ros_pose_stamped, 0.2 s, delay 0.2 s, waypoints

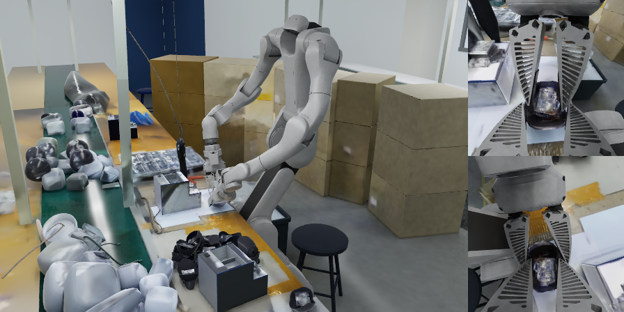R 321 -105 57, 0 36 -93, 97 -23 -9, 45. L 320 -96 27, -8 -74 -67, -100 5 6, 80. Camera 873 1625 916, -32 -88 -34, -94 34 0
right_pose: {position: {x: 0.3211, y: -0.1052, z: 0.0574}, orientation: {x: -0.776, y: -0.603, z: -0.113, w: 0.145}}
right_gripper: {position: 0.0455}
left_pose: {position: {x: 0.3204, y: -0.0964, z: 0.0273}, orientation: {x: 0.637, y: -0.655, z: 0.260, w: 0.313}}
left_gripper: {position: 0.0802}

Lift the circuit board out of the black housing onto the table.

right_pose: {position: {x: 0.3186, y: -0.1064, z: 0.0494}, orientation: {x: -0.776, y: -0.603, z: -0.112, w: 0.146}}
right_gripper: {position: 0.0456}
left_pose: {position: {x: 0.3198, y: -0.0969, z: 0.0271}, orientation: {x: 0.638, y: -0.658, z: 0.254, w: 0.310}}
left_gripper: {position: 0.0736}
